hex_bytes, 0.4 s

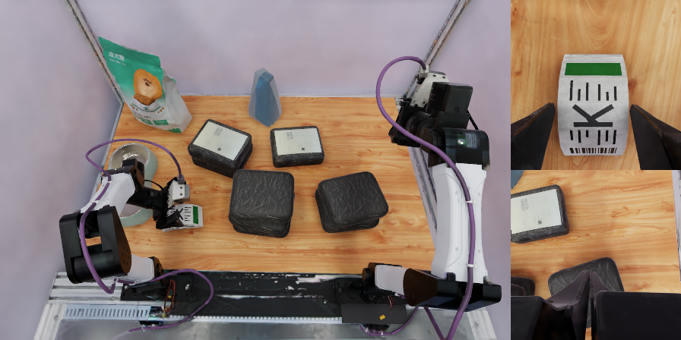R 331 607 468, 0 62 79, 99 11 -9, 0. L -244 888 376, 70 71 7, 11 -1 -99, 75. Camera 947, -1 86 51, 100 1 0

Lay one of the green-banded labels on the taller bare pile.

6636AD8469566BC832FFF88D8087737FD801805685
